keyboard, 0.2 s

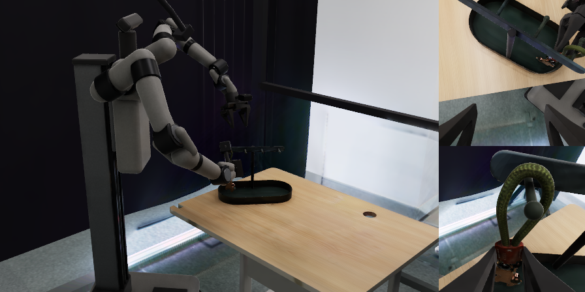R 35 777 1872, -2 31 95, 99 -15 7, 25. L 81 640 2010, 24 87 -44, -83 -5 -55, 64. Camera 889, 0 34 94, 100 0 0

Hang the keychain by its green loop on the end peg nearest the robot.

R> x25
